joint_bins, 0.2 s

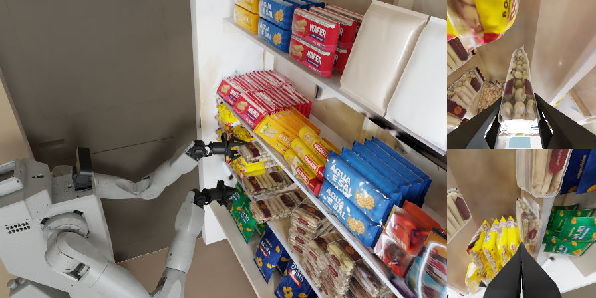R joints -45 -25 42 105 -118 38 -49, 736 -32 75, 97 14 -20, -20 -2 -98, 0. L joints 57 9 -26 -93 115 -15 -51, 791 -2 281, 95 -32 -2, 2 0 100, 50. Torso joints -625. Camera 208 -1202 1185, 31 77 -56, 93 -37 0

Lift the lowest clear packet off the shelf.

124 132 128 121 128 127 126 0 128 128 128 128 128 128 128 123 128
